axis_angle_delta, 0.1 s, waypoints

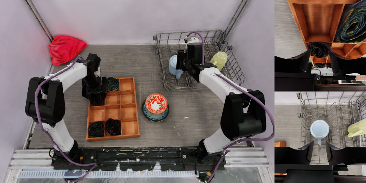R 450 -246 164, 81 0 -58, 0 -100 0, 44. L 306 221 62, 6 -1 -100, 9 -100 1, 70. Camera -114 -8 855, 50 1 -87, -1 -100 -2

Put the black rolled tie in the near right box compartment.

right position: 0.1 0.2 1.9; rotation: 0.37 -0.69 0.63 1.0; gripper: 4.4
left position: -0.1 0.3 0.3; rotation: 0.86 0.50 0.15 1.2; gripper: 6.7
